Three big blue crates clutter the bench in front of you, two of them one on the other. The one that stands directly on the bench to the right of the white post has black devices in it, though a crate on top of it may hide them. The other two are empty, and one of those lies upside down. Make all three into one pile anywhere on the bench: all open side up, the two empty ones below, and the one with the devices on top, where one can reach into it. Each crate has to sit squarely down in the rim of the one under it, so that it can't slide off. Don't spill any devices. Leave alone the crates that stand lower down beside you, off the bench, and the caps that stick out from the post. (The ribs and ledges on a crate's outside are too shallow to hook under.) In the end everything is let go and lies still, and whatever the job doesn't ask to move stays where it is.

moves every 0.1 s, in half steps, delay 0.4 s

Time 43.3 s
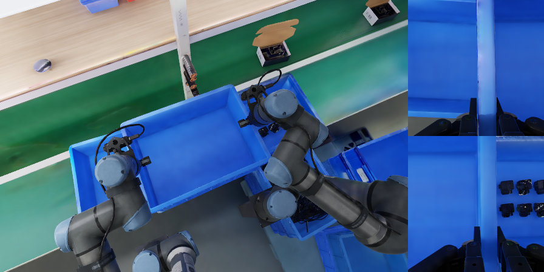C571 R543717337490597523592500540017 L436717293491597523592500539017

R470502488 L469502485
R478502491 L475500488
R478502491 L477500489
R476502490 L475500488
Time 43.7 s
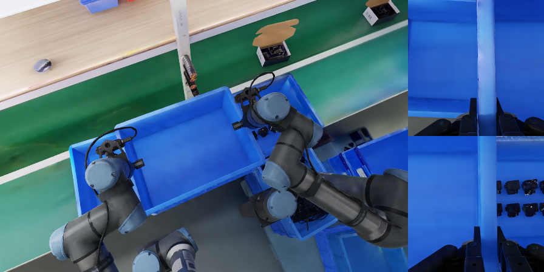C571 R537717335490597523592500540017 L431718291491597523592500539017

R472502489 L469502487
R472502489 L470502488
R472502489 L471502486
R472502489 L469502485
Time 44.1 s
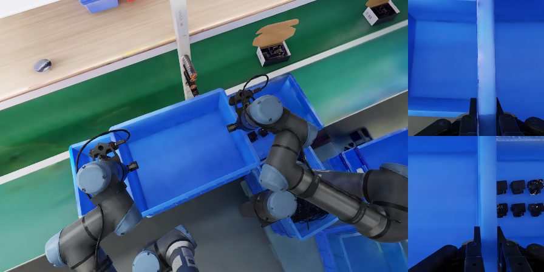C571 R532717333490597523592500540017 L426718289491597523592500539017

R472502489 L469502485
R478502491 L474502489
R478502491 L477500489
R476502490 L475502488
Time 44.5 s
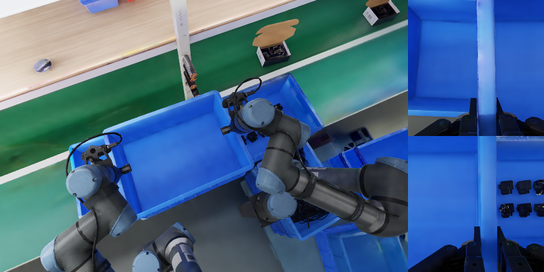C571 R527718331490597523592500540017 L420718286491597523592500539017

R472502489 L469500485
R472502489 L469502487
R472502489 L470500488
R471502490 L469500487
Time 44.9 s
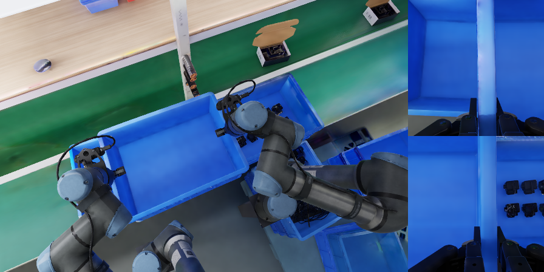C571 R522718329490597522592500540017 L416718284491597523592500539017

R472502489 L469500485
R478502491 L474500489
R478502491 L476500490
R475504492 L473500491
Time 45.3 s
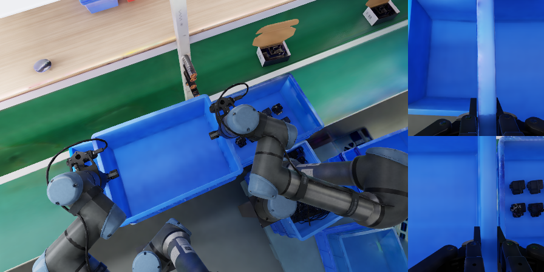C571 R517718326490597522592500540017 L410718282491597523592499539017

R470504492 L468500489
R470504492 L467500490
R473502491 L469500491
R472504493 L470500494
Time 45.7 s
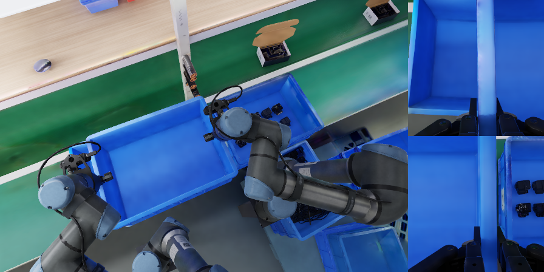C571 R512718324490597522592500540017 L405718280491597523592499539017

R472504493 L469502496
R470506494 L466502497
R470504494 L466502497
R473504496 L470500497
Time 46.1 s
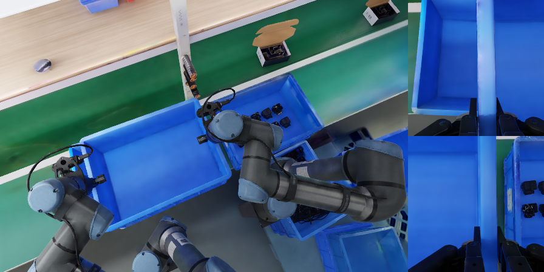C571 R506718322490597522592500540017 L400718278491597523592499539017

R475506497500502500490 L471502499
R472508498 L468504502
R470508498 L465504503502502501490
R470506498 L465504503
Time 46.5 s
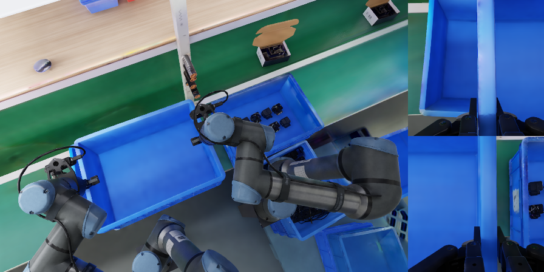C571 R501719321490597522592500540017 L394719277491597522592499539017

R474506498501502498490 L470502503
R476508499 L471504506
R475510501 L470504507
R474510503 L469506509500502500490
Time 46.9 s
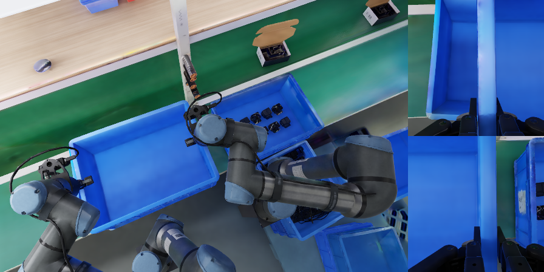C571 R495720321490597522592500539017 L389720277491597523592499538017

R471510504500502500490 L467506508
R474508503 L470506507
R474510503 L469506509501502503490
R474510503500502500490 L470506512
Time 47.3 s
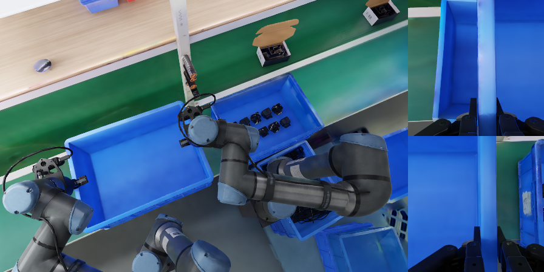C571 R491721320491597523592500538017 L383721278491597523593499538017

R473510505 L468506511
R473510505500504500490 L468506511
R473510505 L468506511500502500490
R473510505 L470506512
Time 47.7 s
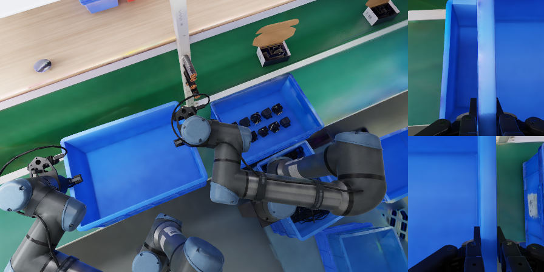C571 R486722321491597523593500537017 L378723280491597523593500537017

R473510505 L470506512
R482508505 L479504507
R483508503501502498490 L479504507502502501490
R480508504 L476504508
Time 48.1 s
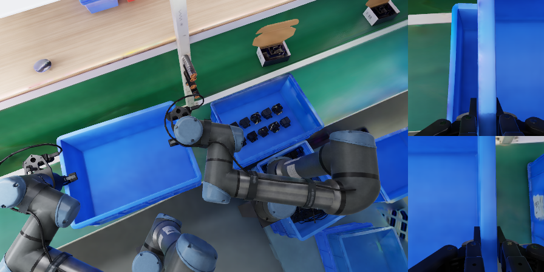C571 R481724321491597523593501536017 L372724282492597523593500536017

R473510505 L470508512
R473512505500502500490 L470506512500502500490
R473512505 L470506512
R473510505 L470506512
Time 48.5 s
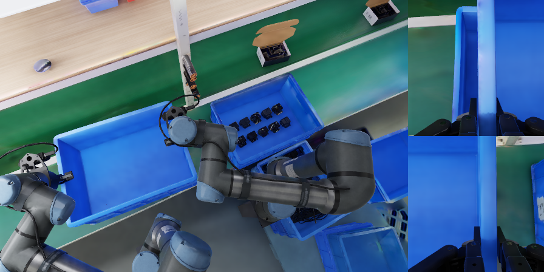C571 R477725322491597523594500535017 L368726283492597523594500535017

R476508504498502499490 L471508510500502500490
R482508505 L479504507
R485508504 L480504508
R485508504 L481502506
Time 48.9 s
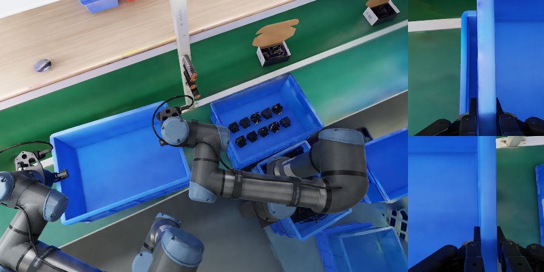C571 R472727323491597524594500534017 L363727285492597523594500534017

R483506503501502498490 L480504508
R485506504 L481502506502502501490
R488506503 L483504507
R488508503 L484502505
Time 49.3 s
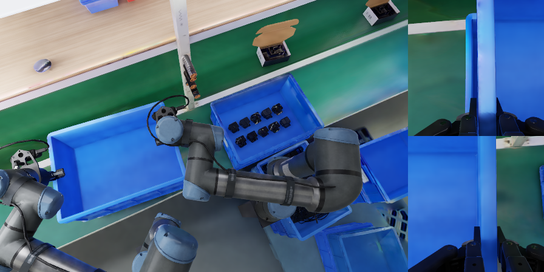C571 R468728323492597523594500533017 L359728286493597523594499533017

R490506502 L486502506
R490506502500502500490 L487500505
R492506503 L488500505
R492506503 L489500504
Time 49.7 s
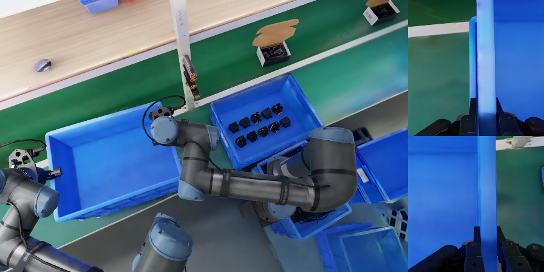C571 R465729324492597523594500533017 L356729287493597523595499532017

R492504503 L489500504
R495504502 L491500505
R495504502 L491500505
R496504503 L492500503
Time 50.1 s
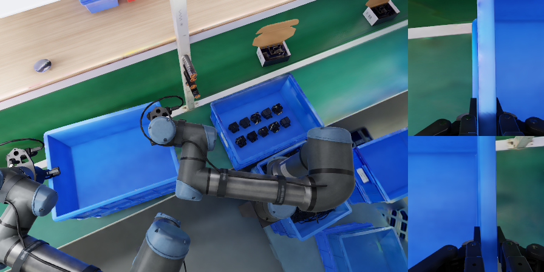C571 R464729324492597523595500532017 L354730288493597523595499532017

R495504502 L492500503
R495504502 L492500503
R496504503 L494500504499502502490
R496504503 L494498504
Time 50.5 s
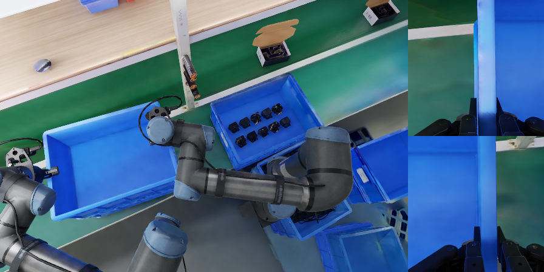C571 R462730324492597523595500532017 L353730289493597523595499532017

R496504503 L495498502
R496504503 L493500501
R496504503 L495500502
R496502503 L494500504
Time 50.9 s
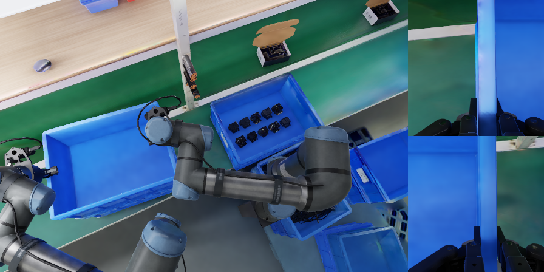C571 R461730324492597523595500532017 L352731289493597523595500532017

R496502503 L492500503
R496504503 L494500504
R499504502 L495500502
L496498503
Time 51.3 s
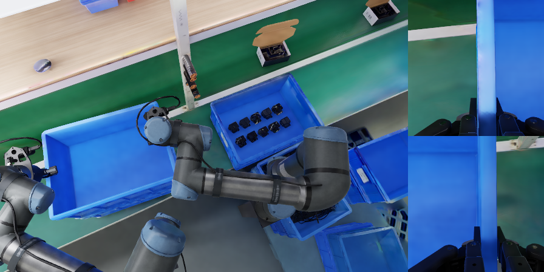C571 R461730324492597523595500532017 L351731289493597523595500531017

hold
hold
hold
hold
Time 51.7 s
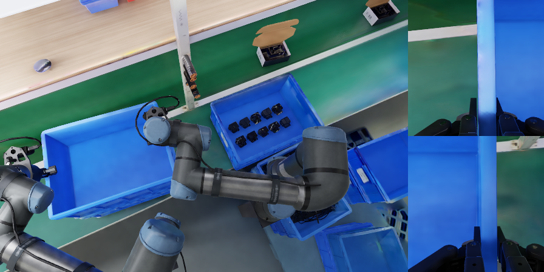C571 R460730324492597523595500532017 L350731290493597523595500531017

R500502504498502499490 L498500504500500500490
R499502506495502497490 L497502505496500498490
R498506508493502496490 L496504507
R500508509495500497490 L498506508495500497490
R501512507 L499512506
R501514507499500497490 L499514506
R500514504 L499512502
R500514504 L500510504
R500514504 L501512503
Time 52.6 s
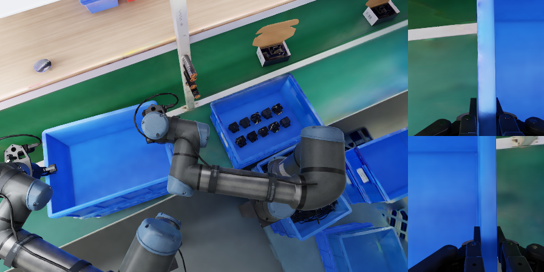C571 R459731325493598520595500531017 L350732291494598520595500531017

R500516504 L500514504
R500514504 L501512503
R501512503 L502510501
R502512501502500501490 L503510499503500499490
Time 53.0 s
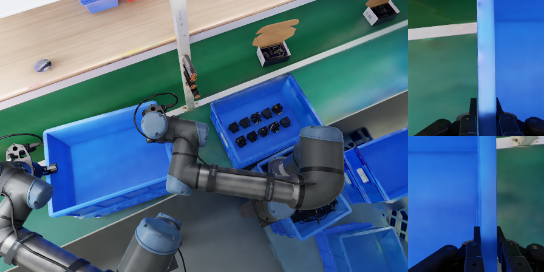C571 R459733326494598520595499532017 L349734292494598520595500531017

R503512499504502502490 L503510499
R503510499 L503508499504500500490
R503508499504500500490 L501506498504500502490
R503506499 L501506498
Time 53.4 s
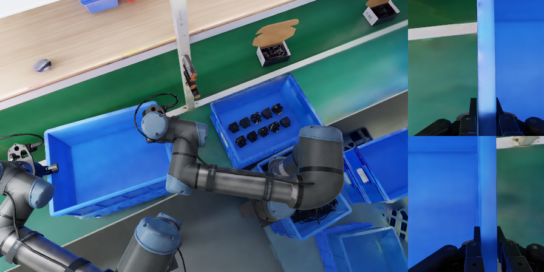C571 R459734327494598520595499532017 L349735292494598520595500531017

R504506497 L501504498504500502490
R504506497502500501490 L502504496
R504506497 L503504495504500500490
R504504497504500502490 L502504496
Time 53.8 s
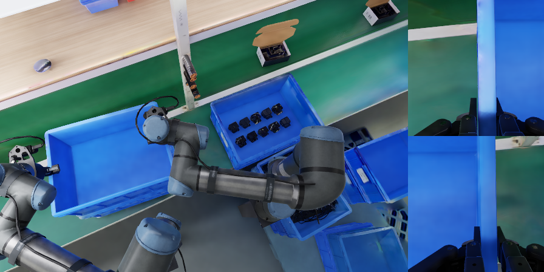C571 R459736326493597522595499531017 L349737292494597522595499531017

R504504497 L502504496504500502490
R504506495 L502504496
R504504497503502499490 L504504497
R504504497 L502504496
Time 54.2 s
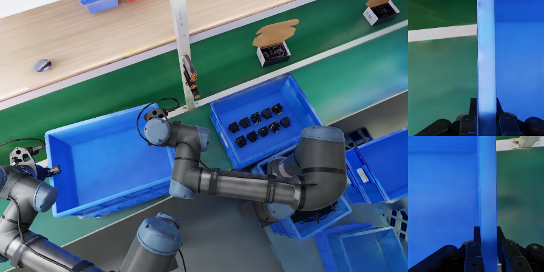C571 R459737326493597524595500531017 L349738291493597524595499531017

R504504497 L502504496
R503506495 L503506495503500499490
R502506496 L503506495
R502504496 L503506495
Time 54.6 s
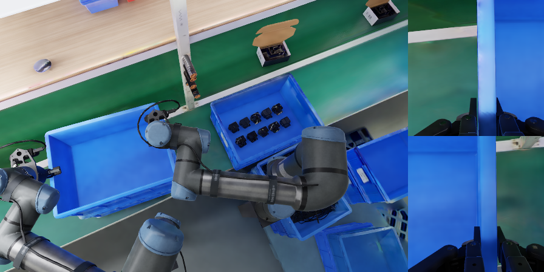C571 R460737325492596525595499531017 L350738291492596525595499531017

R503504499 L502504496
R503504499 L502504496
R503504499 L502504496
L502504496
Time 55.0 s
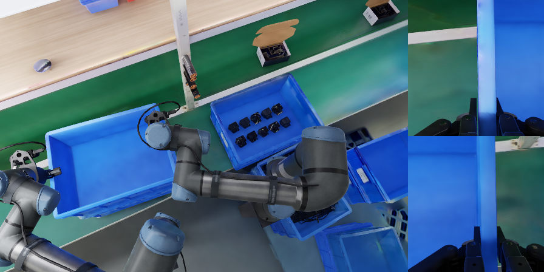C571 R460738325492596526595499531017 L350738290492596527595499531017

L502504496
L502504496
L502504496
L501504498
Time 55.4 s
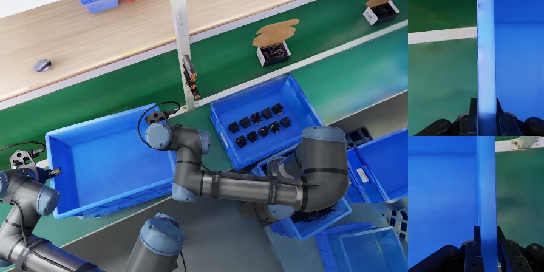C571 R460738325492596526595499531017 L350738290492596527595499531017

R502502501 L501504498
R502502501500500500535 L501504498498500499536
R502502501500500500535 L501504498498500499536
R502502501500500500535 L501504498498500499535
R499500502500500500525 L502502501500500500524
R499500502500500500513 L502502501500500500510
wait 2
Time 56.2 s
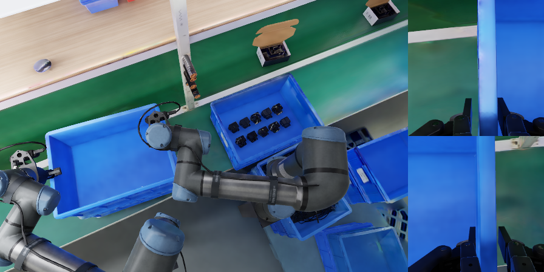C571 R460738325492596526595499531033 L350738290492596526595499531035

hold
hold
hold
hold
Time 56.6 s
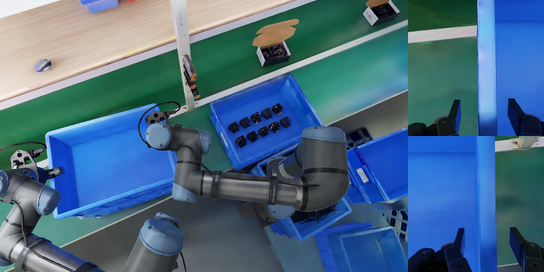C571 R460738325492596526595499531052 L350739290492596526595499531052

hold
hold
R500458500507500504500 L500456500512500503500
R500414500513500504500 L499414502521500508500
R501382498519500507500 L497380501528500511500
R501382498519498507500 L497382501528500511500
R501426498513498506500 L498424499519500507500
R501468498 L500468500508500502500
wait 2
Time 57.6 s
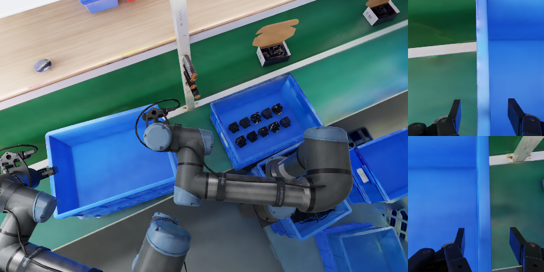C571 R460723325490594534595499531052 L350724290488592538595500531052

hold
hold
hold
hold
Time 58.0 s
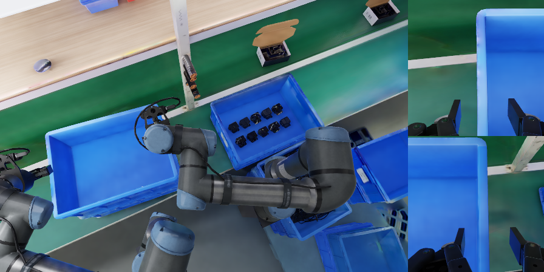C571 R460717325488592537595500531052 L350717290486589543595500531052

R500508500495500497500 L500508500497500501500
R500516500491502496500 L500514500494500499500
R499522502487502496500 L500520500492500498500
R499522502488500497500 L498522499493500496500
R499522502488500497500 L498520499493500496500
R497522501488500497500 L500522500493500496500
R499516502490502497500 L500514500495500497500
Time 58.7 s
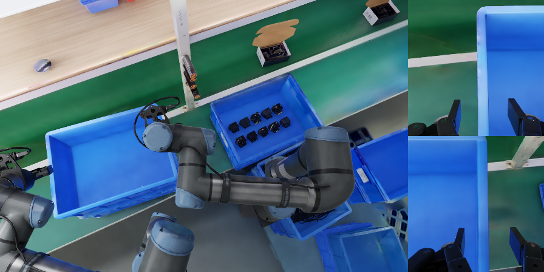C571 R460718325489593534595500531052 L350719290486590541595500531052

R499516502491500496500 L501514498494500499500
R499518502491500496500 L501516498494500499500
R497520501491500496500 L500518500494502499500
R499520502494500499500 L500518500
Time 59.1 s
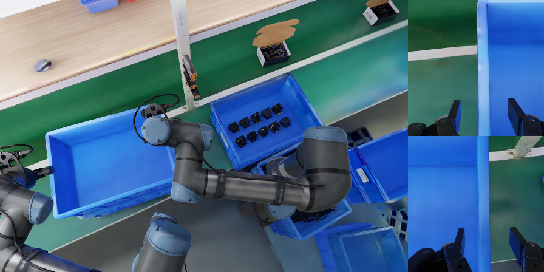C571 R460722325491596527595500531052 L350722290488592537595500531052

R499518502494500499500 L500522500496500498500
R501520503 L500520500
R499518502 L500518500
R499518502 L500518500
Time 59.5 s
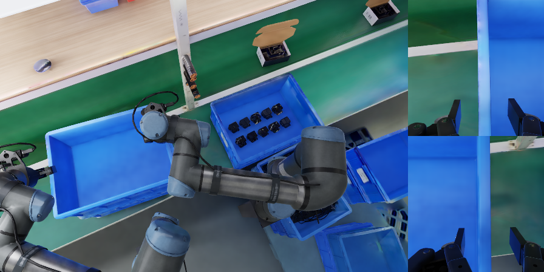C571 R460725325493597522595500531052 L350725290489594534595500531052

R499516502 L500518500
R499516502 L500516500
R499516502 L502516501
R499518502 L502518501
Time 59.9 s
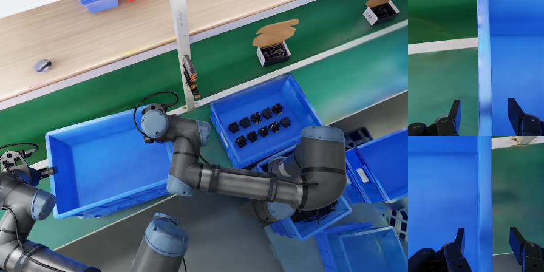C571 R460728325493598519595500531052 L350728290489594532595500531052

R499518502 L500518500
R499518502 L500518500
R499518502 L500516500
R501518503 L500516500
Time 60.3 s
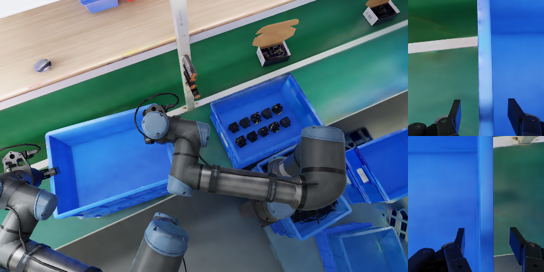C571 R460731325493598519595500531052 L350731290489594532595500531052

R501516503 L500514500
R501514503 L500514500
R500510500 L501512498
R500510500 L501512498
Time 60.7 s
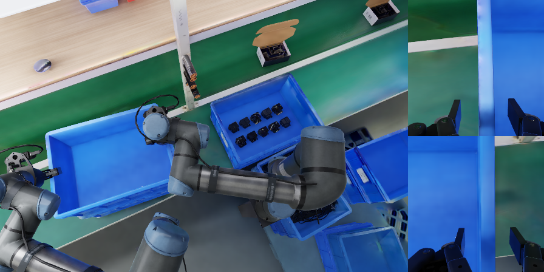C571 R460734325493598519595500531052 L350734290489594532595500531052

R499510502 L500510500
R499510502 L500508500
R499508502 L500508500
R500508500 L502510501
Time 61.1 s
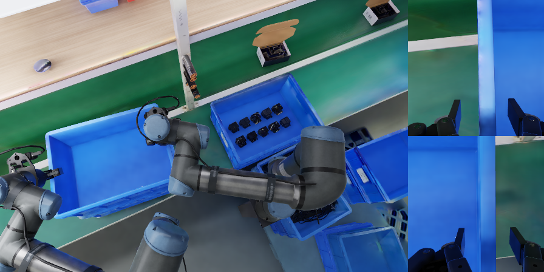C571 R460736325493598519595500531052 L350736290489594532595500531052

R500508500 L500508500
R500508500 L500508500
R499508502 L500508500
R499508502 L500508500
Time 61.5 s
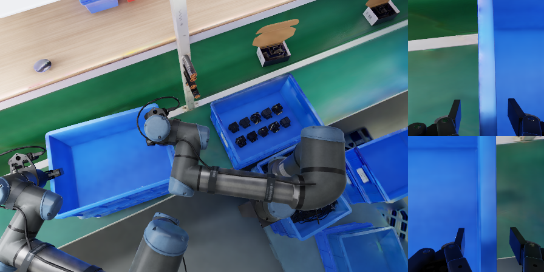C571 R460737325493598519595500531052 L350737290489594532595500531052

R499508502 L501508498
R500508500 L501508498
R499508502 L500508500
R499508502 L500506500
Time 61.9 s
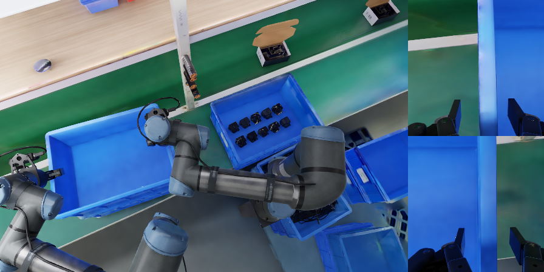C571 R460738325493598519595500531052 L350738290489594532595500531052

R499506502 L500506500
R500506500 L502506501
R500504500
hold
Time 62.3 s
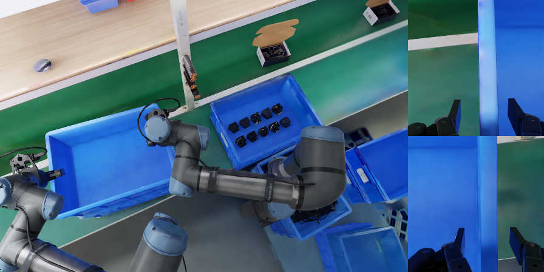C571 R460739325493598519595500531052 L350739290489594532595500531052

hold
hold
hold
hold
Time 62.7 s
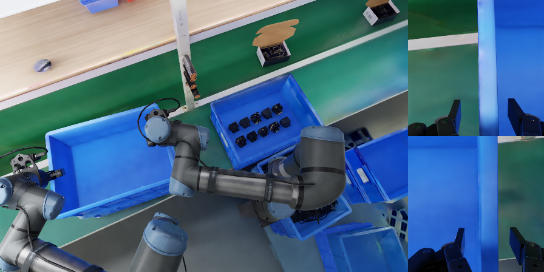C571 R460740325494598519595500531052 L350740290489594532595500531052

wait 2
R500500500500500500483 L500500500500500500483
R499500502500500500483 L500500500500500500483
R499500502500500500473 L500498500500500500473
R500498500500500500487 L500498500500500500488
R500496500502500501484 L500496500500500500484
R500494500502500501494 L500496500500500500494
R500494500500500500487 L500494500500500500487
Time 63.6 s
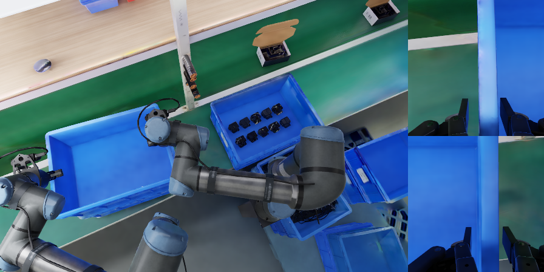C571 R460740325494598519595500531036 L350740290489594532595500531035

R501496498500500500492 L500494500500500500492
R501494498500500500482 L500492500500500500482
R500494500500500500483 L498490499502500501483
R500490500500500500483 L498488499502500501483
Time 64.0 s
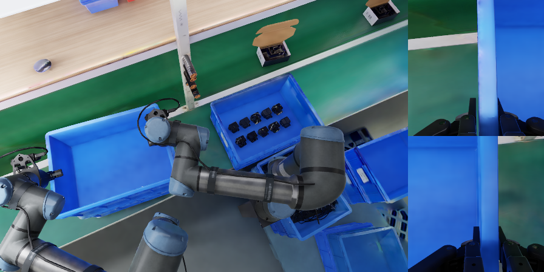C571 R460740325493598520595500531019 L350740290490594532595500531019

R500488500 L498484499502500501483
R500488500 L500484500
R500486500 L500482500
R500486500 L499482502
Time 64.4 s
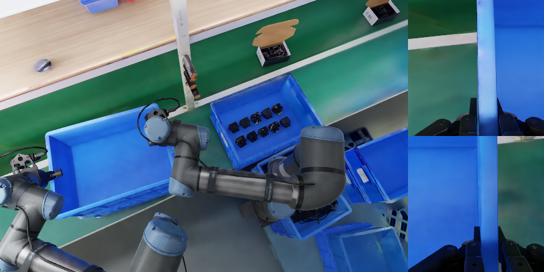C571 R460739325494598520595500531017 L350739290490594532595500531017

R500486500 L497482501
R500486500 L498484499
R500486500 L498484499
R500490500 L500488500
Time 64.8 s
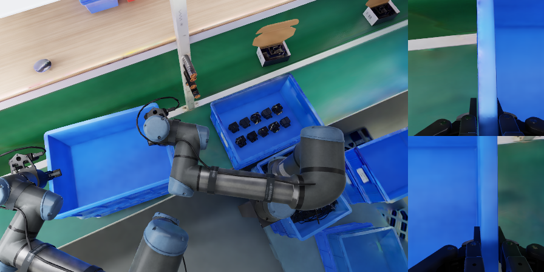C571 R460737325494598520595500531017 L350737290490594533595499531017

R500494500 L500490500
R502496501 L500494500
R500496500 L500496500
L498496499
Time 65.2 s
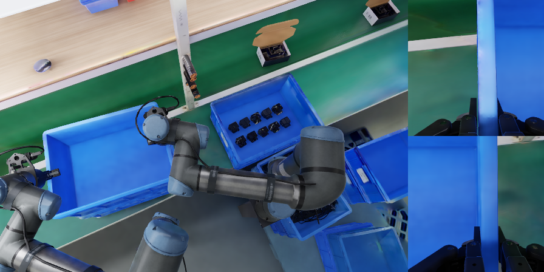C571 R460735325494598520595500531017 L350735290490594533595499531017

L498496499
L498496499
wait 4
R501504503 L500504500498500499490
R502508505496500498490 L503508499496500498490
R503508504 L503508499
R503510504 L503510499
R503510504498498499490 L502510501496498498490
R503512504 L502512501
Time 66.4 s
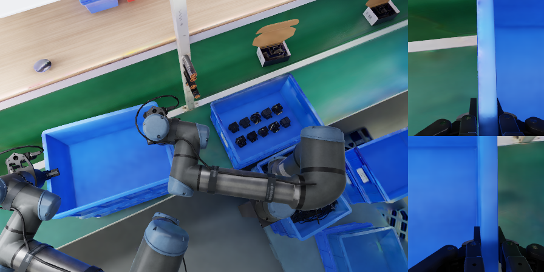C571 R460735325494598520595500531017 L350734290490594533595500531017

R501512503 L502512501
R502512501 L501510498
R502512501 L501512498
R502510501 L501508498
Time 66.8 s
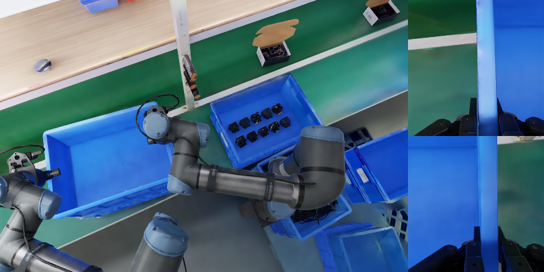C571 R460735325494598518595500532017 L350736290490595531595500531017

R502508501 L500506500
R502510501 L500508500
R502512501 L500510500
R502510501 L501510498502500501490
